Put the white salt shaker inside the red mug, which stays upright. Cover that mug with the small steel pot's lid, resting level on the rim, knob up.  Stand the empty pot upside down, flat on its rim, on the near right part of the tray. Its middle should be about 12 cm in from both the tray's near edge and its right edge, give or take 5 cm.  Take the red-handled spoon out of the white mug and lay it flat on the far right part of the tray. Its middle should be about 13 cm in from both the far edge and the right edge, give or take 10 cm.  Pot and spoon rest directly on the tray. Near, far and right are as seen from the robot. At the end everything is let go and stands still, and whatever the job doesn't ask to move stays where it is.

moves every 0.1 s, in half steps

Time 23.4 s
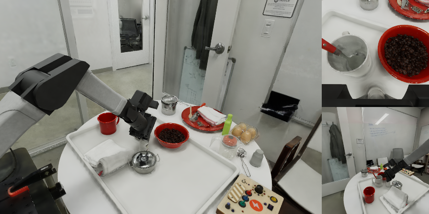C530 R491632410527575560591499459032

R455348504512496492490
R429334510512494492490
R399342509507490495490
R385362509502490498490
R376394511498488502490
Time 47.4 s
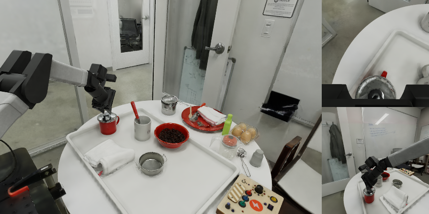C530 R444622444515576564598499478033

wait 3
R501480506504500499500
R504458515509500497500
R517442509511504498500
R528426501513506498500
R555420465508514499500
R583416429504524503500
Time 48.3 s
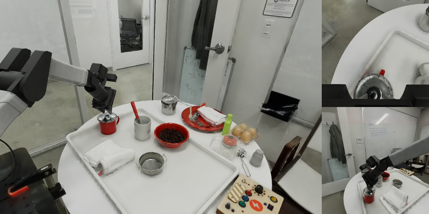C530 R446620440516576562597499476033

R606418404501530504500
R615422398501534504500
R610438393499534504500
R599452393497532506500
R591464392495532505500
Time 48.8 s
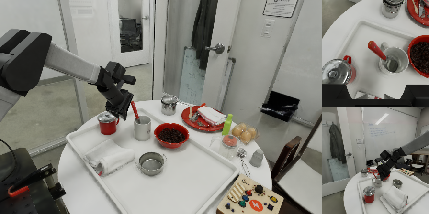C530 R468614418525580554590500457033

R590472389493532507500
R589480383493532507500
R590484379491532507500
R588492377490532509500
R585498381490530509500
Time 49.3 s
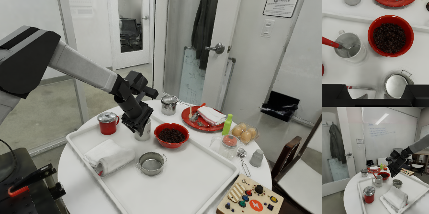C530 R488617395532585542579500439033

R581504382490528509500
R577510383488528508500
R561510401491522507500
R546514419491516507500
R519512450493508505500
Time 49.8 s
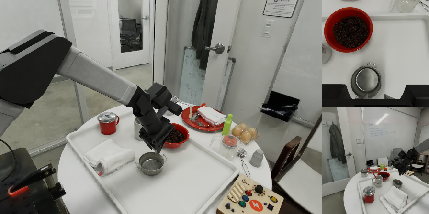C530 R504619376537587533567499426033

R499510471493502505500
R488510486493500505500
R484510487495500505500
R486510487495500505500
R486510489495500505500
R486510489495500505500
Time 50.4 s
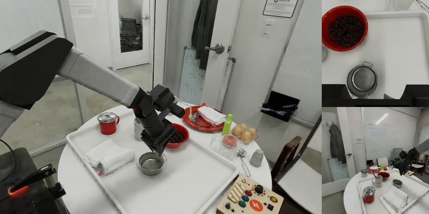C530 R505619374536588531567499425033

R489508492
R491506494
R496502497
hold
hold
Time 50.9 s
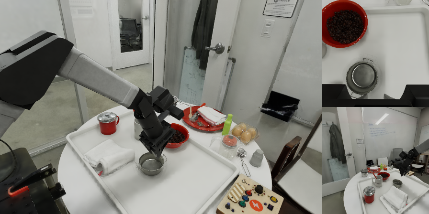C530 R504620373534589530567499425033

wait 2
R507522507
R514544513498500502500
R521566518
R531570523498500502500
R534552526
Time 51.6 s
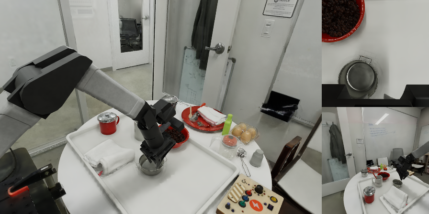C530 R504633373530592526567499426033

R540536529503500496500
R534518524505500495500
R531512521505500495500
R522512514
R522514514503502496500
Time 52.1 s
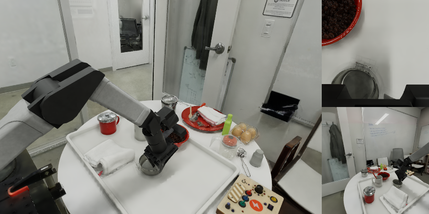C530 R506640375529592525567499426033

R520506512
R522496514505500495500
R520488512505500495500
R520486512505500495500
R520486512505500495500
R520486512505500495500
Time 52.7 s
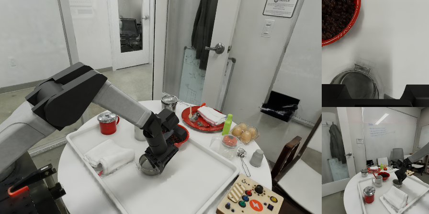C530 R507641376529592525567499426033

R517490509503500494500
R509496506
R504500503
hold
hold
R502502500500502500467
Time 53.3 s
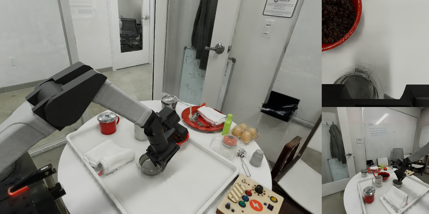C530 R508640377530592526567499426026

R502500500500502500467
R502500500502502500481
R500500500502500500494
R498500500500500500494
R498500500500500500494
R513500498500492500494
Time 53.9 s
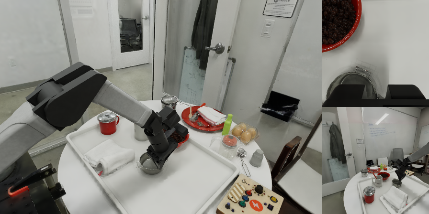C530 R509640377531591526567499426006

R529500497500482500494
R541500497500474500494
R547498488500470502494
R544500479497468504494
R538502478495466505494
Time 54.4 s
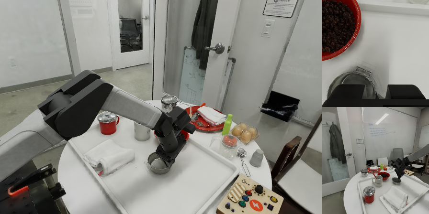C530 R519639378530590532576498435006

R532504481495464507494
R525506482495464507494
R507506481494474509494
R493508479492482509494
R483510479492490511494
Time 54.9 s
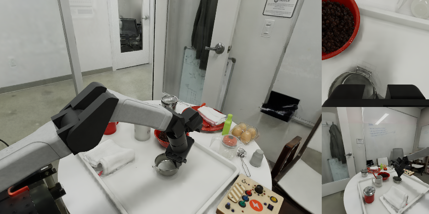C530 R525639378525590536585497447006

R482510485494492509494
R484510485494494509494
R484510485495496507494
R488510488497498508494
R491508490
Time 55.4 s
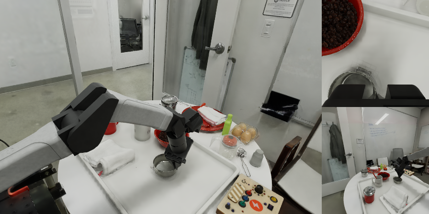C530 R524639377522591535586499450006

R493508491
R497504495
hold
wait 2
R500502498498500500520
R500502498498500500520
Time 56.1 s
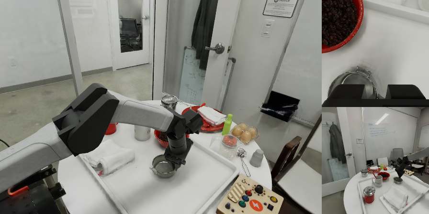C530 R523640376520592535587500450017

R500502500498500500519
R504498503
R507492505
R509488508503500494500
R514460513506500491500
R518432515508500487500
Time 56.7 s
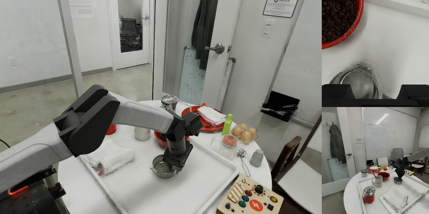C530 R522642375519592533587500450027

R521404518513500484500
R525374522516502480500
R511370520532508467525
R491380515546516457525
R467410504555524453515
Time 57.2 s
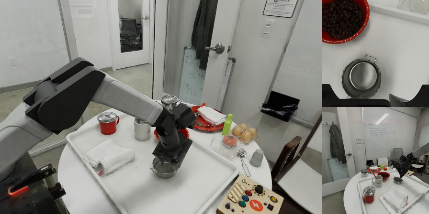C530 R516631370527588539585497447054

R479426519566528444500
R487434526574532437500
R485428530576532436500
R484428534576530436500
R484426534574528437500
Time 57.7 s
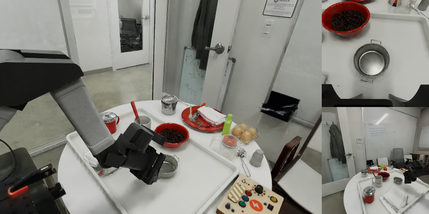C530 R500635363553566553573496432052

R490432533564524446500
R491448527554518454500
R500458522540512468500
R507460517528508478500
R515454519523506484500
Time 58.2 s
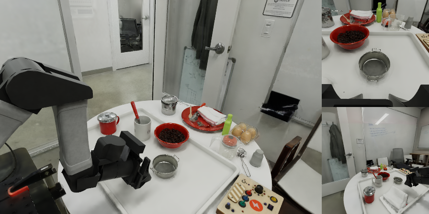C530 R496633365568543559567497426052

R513456518518504489500
R504472513513502494500
R498482510509502497500
R497486508506500499500
R495492505
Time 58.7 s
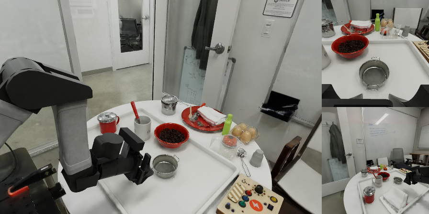C530 R498629366571537560565499424052

R498494502
R500494502
R500494502
R500494502
R501494504
R501494504
R501494504
R502494502
R502496502
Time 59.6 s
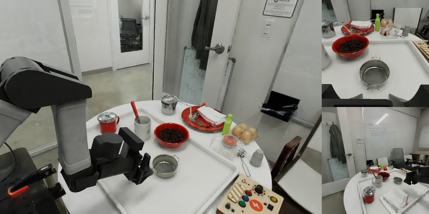C530 R497629366571537560565499424052

hold
hold
hold
R510518514498506500500
R518536527498510500500
R523548534498514500500
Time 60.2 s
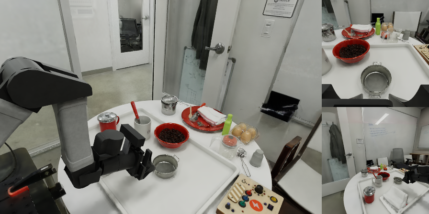C530 R499627370572534561565499424052

R519568521495516505500
R510572500492514509500
R512564492492512509500
R512556490495510507500
R511554494495508505500
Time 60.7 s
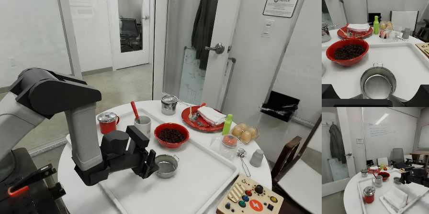C530 R503633375575533558561499421052

R504550489495506505500
R498546486495504507500
R496538485495504507500
R496534485495504505500
R498534486495504505500
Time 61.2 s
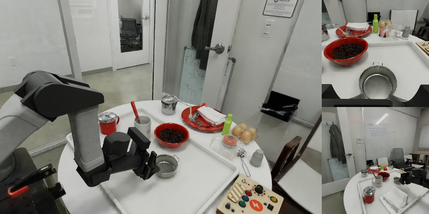C530 R504635376575533557561499420052

R498534486495504505500
R498530487495504505500
R497518491
R501508496
hold
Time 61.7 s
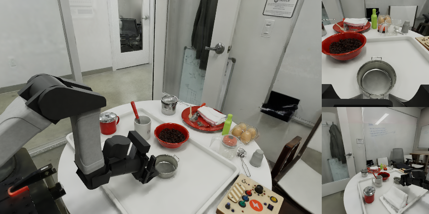C530 R503638374575536555559499420052

hold
R498504500
R496504497
R498504498
hold
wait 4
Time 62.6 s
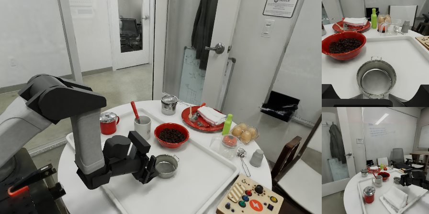C530 R503639374575536555559499419052

R498500500500500500460
R498500500500498500460
R498500500500500500461
R498500500500500500471
R500500500500500500471
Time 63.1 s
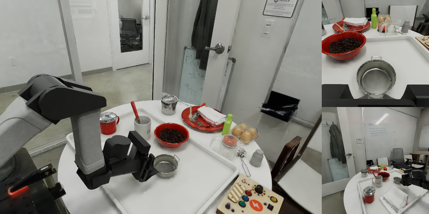C530 R503639374575536555559499420030

R500500500500500500471
R500468500503500496490
R500438500507500495490
R501412492501516508490
R512386492498532522490
R522380492494548534490
R516400487488556545490
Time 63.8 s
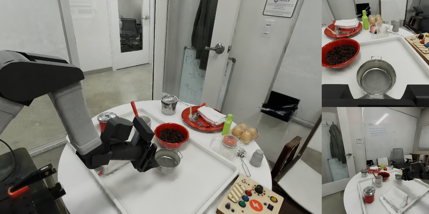C530 R503627372577544546550502413030

R505442472480560559490
R488478453474562571490
R473496434472562578490
R465492429474564579490
R468488428481564578490
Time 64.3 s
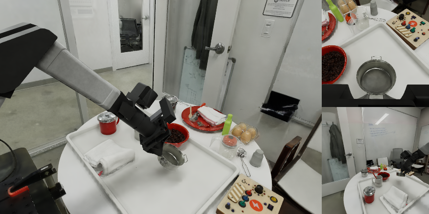C530 R508614372565575514512508401030

R472492426485566579490
R462506423490566582490
R451512429498566583490
R448508438507564580490
R451498451515564578490
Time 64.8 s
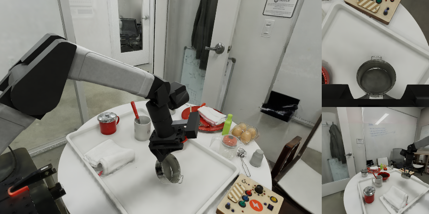C530 R508613362529596495470504405030

R457492464524564573490
R464488472529564568490
R467490478536562565490
R474490485543562560490
R479494494549558559490
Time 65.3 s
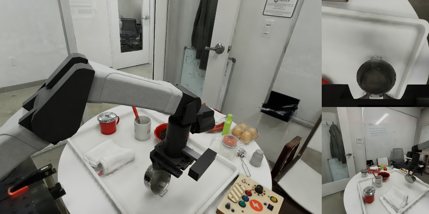C530 R505614354490599508434500425030

R486498500555556556490
R487510504563546557490
R488518508570538556490
R496518513569528546490
R499510516569522538490
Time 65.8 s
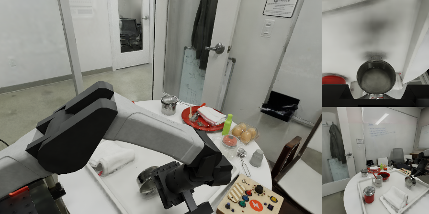C530 R503620351465582546416494447030

R503492521551514521490
R505480521535506508490
R507472519523502498490
R508474514517500495490
R508480512513498494490
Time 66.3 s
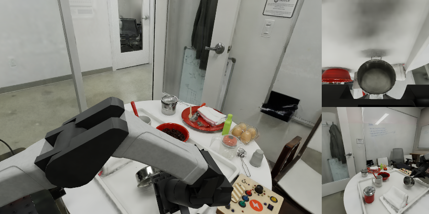C530 R502620352462571559413494451030

R507482509511498494490
R507486507509498495490
R507488505505500495490
R508492503
R504494501
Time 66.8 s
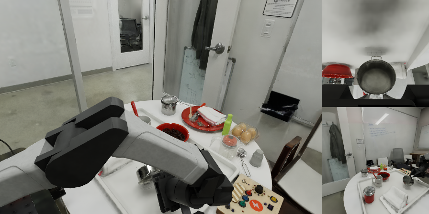C530 R503619353462569562413498450030

R502494500
R502494500
R500496500
R502494498
R500494498
R500494500
R500496500
R500496500
R500496500
R500496500
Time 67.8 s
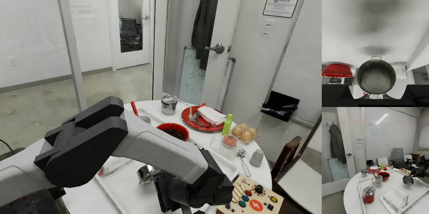C530 R503619354463569562413499450030

hold
hold
hold
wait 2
R501514496500500502507
R503528494
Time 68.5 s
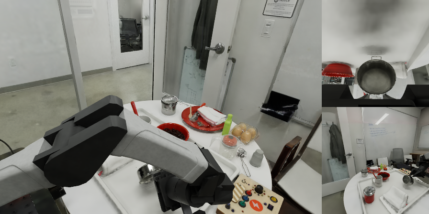C530 R503618354463569562413499450030

R509538481496500499500
R518548468494500499500
R524560453489500496507
R526572444485500495500
R518580440479498494500
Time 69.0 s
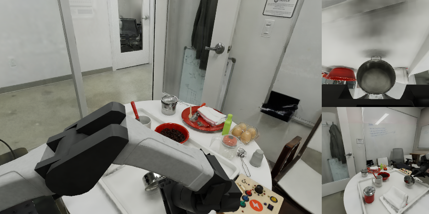C530 R508622348467573560413501451031

R516582444475496494500
R515588450467496488500
R515600448458496483500
R513612447449496479500
R513616445441498476500
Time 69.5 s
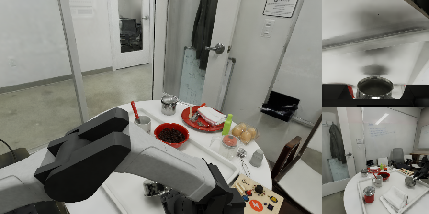C530 R510632340473585546413499451031

R518594454446500475500
R524570468454500474500
R526550480465498478500
R527540486475498482500
R522530490484500487500
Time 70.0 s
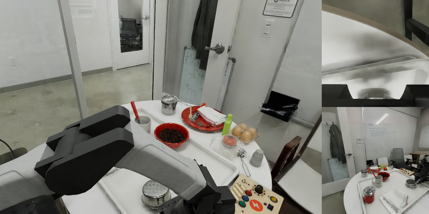C530 R511643336481595525413496450031

R516522491490502490500
R510518491493502495500
R505516495494500497500
R505510495494500497500
R505510497
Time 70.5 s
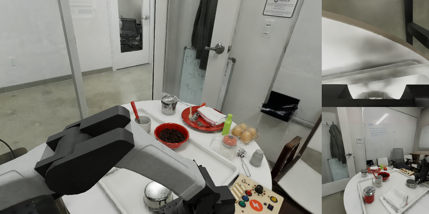C530 R513644335484596523413497450031

R505510497
R502508500
R500506500
R498506502
R498504502
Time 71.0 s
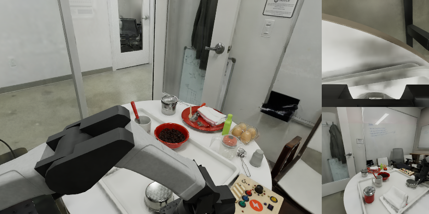C530 R513645335485597521413498451031

R498504502
R498504502
R498504502
R498504502
R498504502
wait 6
R496502499
R496502499
R496502499
R496502499500500502515
R496502499500500502515
R496502499500500502510
